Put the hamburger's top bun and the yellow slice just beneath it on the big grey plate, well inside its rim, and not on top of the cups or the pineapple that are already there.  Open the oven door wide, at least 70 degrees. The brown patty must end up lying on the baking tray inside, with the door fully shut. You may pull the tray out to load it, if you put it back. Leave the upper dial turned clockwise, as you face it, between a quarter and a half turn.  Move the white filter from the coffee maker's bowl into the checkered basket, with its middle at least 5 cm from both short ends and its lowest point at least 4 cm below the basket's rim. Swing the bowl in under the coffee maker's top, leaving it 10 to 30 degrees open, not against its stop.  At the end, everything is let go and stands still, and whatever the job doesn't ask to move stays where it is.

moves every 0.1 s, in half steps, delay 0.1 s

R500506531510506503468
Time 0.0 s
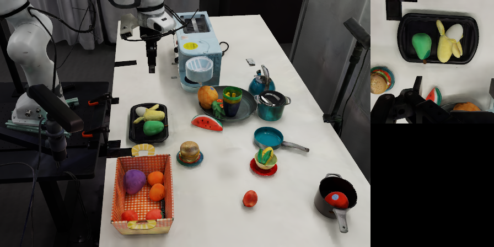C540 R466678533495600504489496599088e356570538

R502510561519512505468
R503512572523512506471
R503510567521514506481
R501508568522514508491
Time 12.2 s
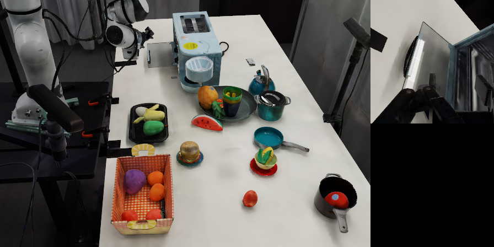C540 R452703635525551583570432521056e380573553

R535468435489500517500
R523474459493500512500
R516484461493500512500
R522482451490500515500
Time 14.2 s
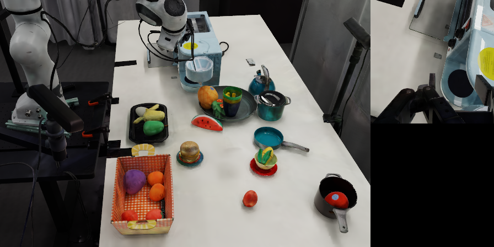C540 R485686589496576564592477533056e386574543

R564498457493500512500
R545498467495500509500
R541498472494500508500
R545498467491500511500
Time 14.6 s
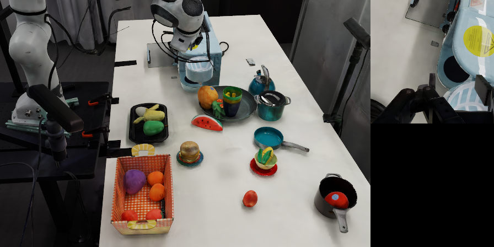C540 R495686582491579561593485533056e396578543

R560498458491500514500
R547500468495500509500
R535498477495500506500
R528496479495502506500
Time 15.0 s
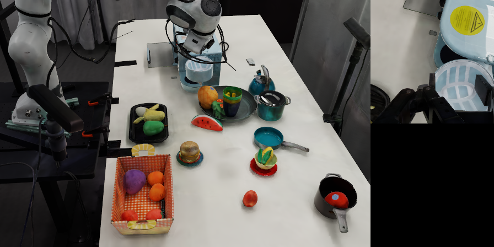C540 R504687576486580558594492533056e405583542

R530498476495500506500
R525502479
R520498485496500505500
R516496487
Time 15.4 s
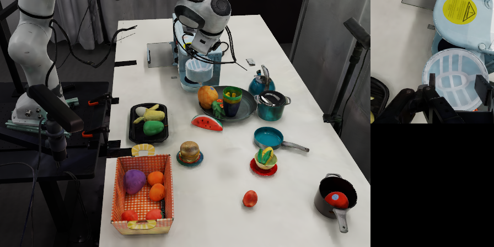C540 R509687573483581556594496534056e410586542

R514498486
R513498487497502503500
R513498487
R514498489497500503500
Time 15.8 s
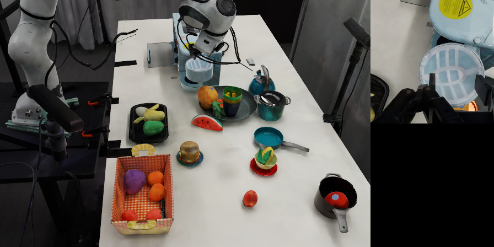C540 R512686571482581555594498533056e412588541

R509500489
R504500493
R501498496
R501498496
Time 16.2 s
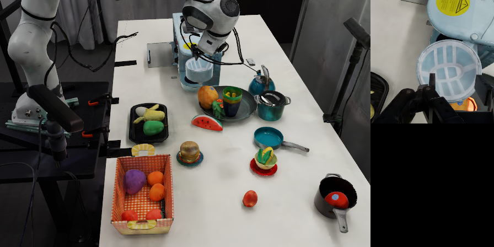C540 R514687570481581555594500533056e414590541

R501498496
hold
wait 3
R494520513
R490542528500502500500
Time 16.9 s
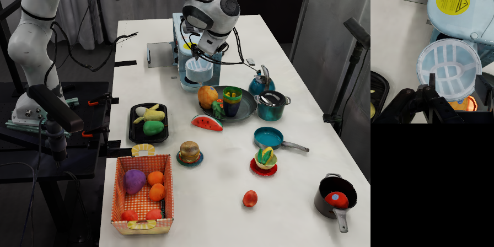C540 R513687570481581555594500533056e414590541

R491554536
R494544529500504497500
R495528519
R497514510
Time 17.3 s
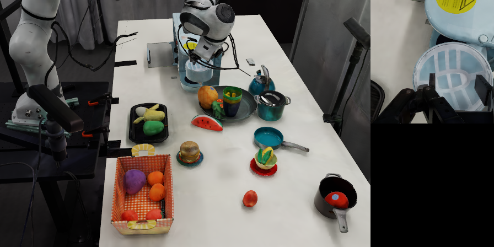C540 R511696575482582554595500532056e415590544

R498514512
R500514513
R497518513
R498516512
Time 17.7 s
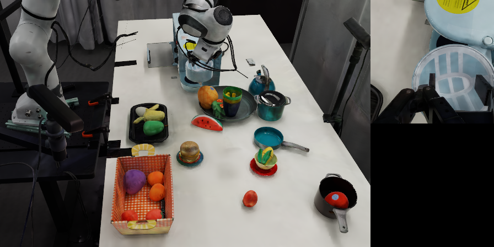C540 R510699577482582554595500531056e415590544

R501512508
R501514508500502500500
R500516510
R500512510
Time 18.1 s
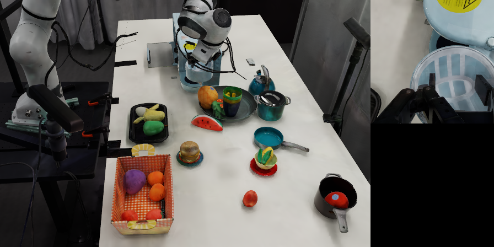C540 R510701579482582554595501531056e415591545

R501504506501502498532
R502502501501502498532
R500502500501500498529
R502500501501500498520
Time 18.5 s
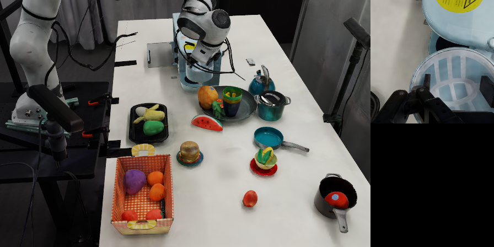C540 R510702580482582554595500531071e415591545

R500506500500500500514
R497508500500500500512
R498508499500500500512
R498508499500500500512
R500508500500500500512
R500508500500500500512
R500508500500500500512
R500508500500500500512
R498508499500500500512
R500508500500500500512
R500508500500500500512
R500508500500500500512
R500508500500500500512
R498508499500500500512
R500508500500500500512
R500508500500500500512
R498508499500500500512
R500508500500500500512
R500508500500500500512
R500508500500500500512
R500508500500500500512
R500464500500500500512
R498420499500500500512
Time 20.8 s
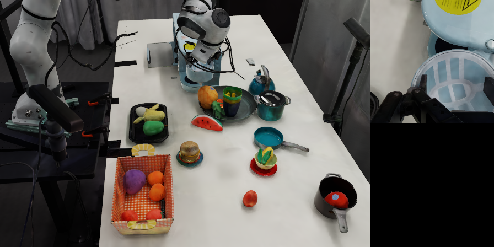C540 R510701580483582555595500530076e414590545

R497386495500500500511
R495388491499500502511
R487446466499498502511
R481484444500498500511
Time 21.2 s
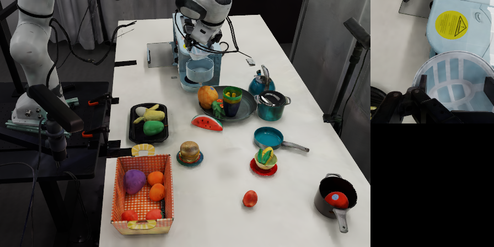C540 R509680578483582554595500530077e408585544

R476500429503498500511
R483494458503498500511
R485494465500498500511
R481504454498498499511
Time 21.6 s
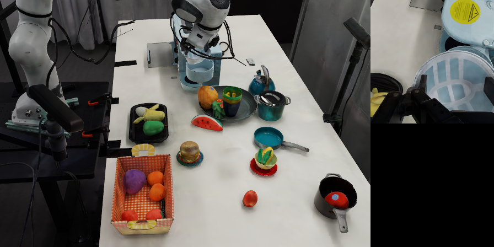C540 R505679566482581555595500531077e405583541

R474506430500498500511
R481498451501498498511
R484500459500498500511
R481504451498498499511
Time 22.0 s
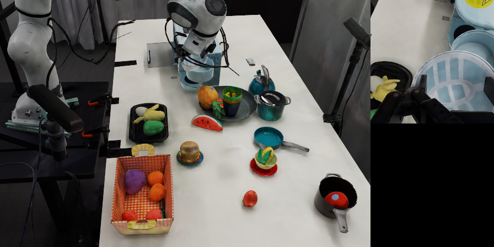C540 R501680555481582555595500532077e404582538

R474504430500498500511
R481498451501498498511
R484500459500496500511
R481504451500498500511
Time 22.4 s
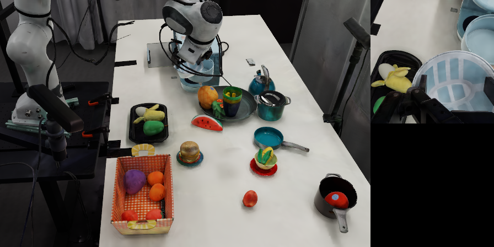C540 R497681544481582554594500534077e403581536

R474504430500498500511
R484500451501498498511
R486500460500498500511
R482502452500498500511
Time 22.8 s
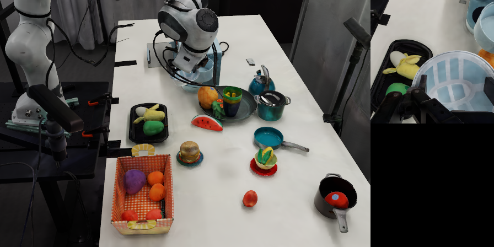C540 R493682532480582554594500534077e402581533

R476502429501498498511
R484500451501498498511
R487502459500496500511
R484504451499496502511
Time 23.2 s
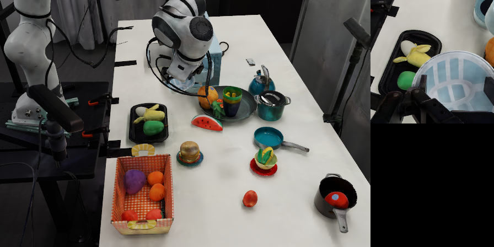C540 R489683521480582554594500535077e402582530

R477504430500498500511
R484500451501498498511
R487500459500498500511
R485506449500496500511
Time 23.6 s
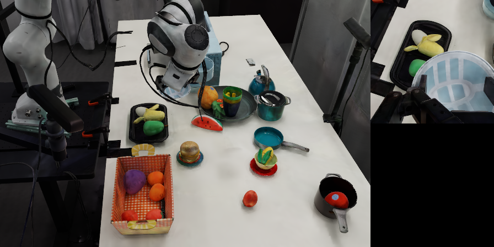C540 R485684510479582554593500536077e403583528

R477508430500498500511
R484502451500498500511
R487504459500496500511e502508478
R485508449500496500511e506510474
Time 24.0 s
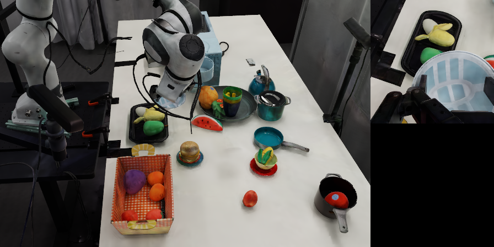C540 R481685498478582553593500538077e405584524

R477514427501498498511
R485506452501498498511
R489508463500498500511
R485512452500498500511
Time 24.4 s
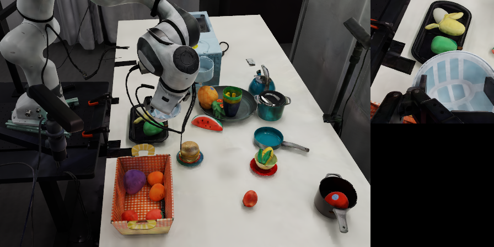C540 R477688487478582553592500539077e406587519

R477518430500498500511
R485510452502498501511
R490510461500496500511
R486516450500496500511
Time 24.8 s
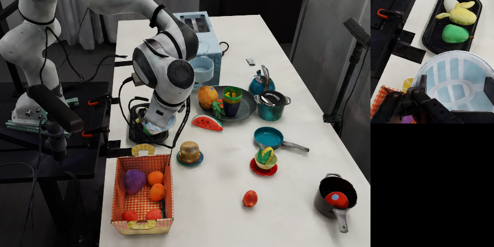C540 R473691476477582553592500540077e408590515

R477522430500498500511
R485514452501500498511
R489510460500498500511
R487512453500496500511
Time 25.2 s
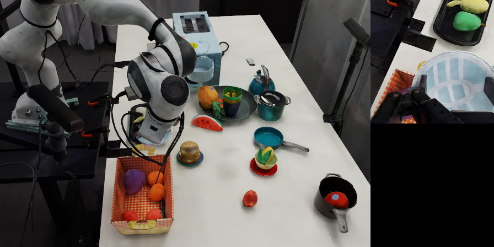C540 R469695465476582552591500541077e411595510

R477522433500498500511
R485516452501498498511
R490510458501498498511
R488512451500498500511
